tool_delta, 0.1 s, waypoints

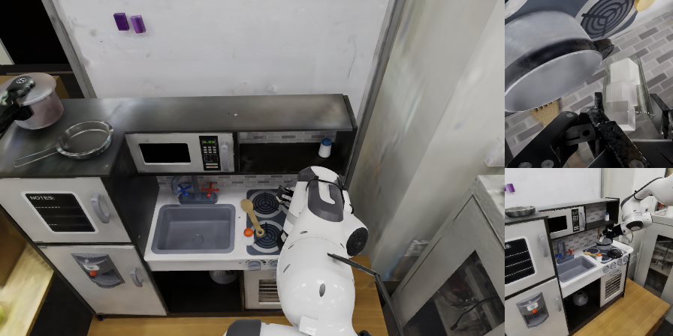R 101 819 669, -35 48 80, -86 -51 -7, 47. Camera 940, -1 73 68, 100 1 0

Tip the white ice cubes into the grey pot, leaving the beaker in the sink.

R486499508497498504461
